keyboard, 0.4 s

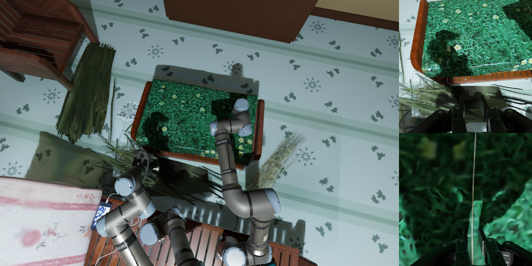R 225 1299 483, 1 100 0, 100 -1 -6, 21. L -248 1070 199, 11 88 46, 97 1 -24, 28. Camera 1696, 0 95 31, 100 0 0

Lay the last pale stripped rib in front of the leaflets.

R> d1 w1 x21
